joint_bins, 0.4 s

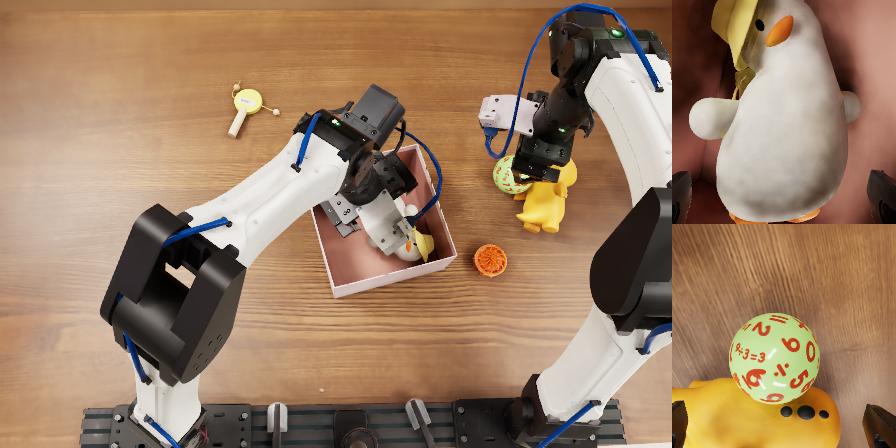R joints -4 117 99 -71 0 -76, 395 -281 102, 1 0 -100, 95 -32 1, 87. L joints -36 117 89 -49 16 112, 322 -48 73, -1 -36 -93, -50 81 -31, 87. Camera 64 29 785, 31 -1 -95, -2 -100 1

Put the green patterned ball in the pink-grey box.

127 131 113 146 128 127 235 128 128 153 97 128 128 237
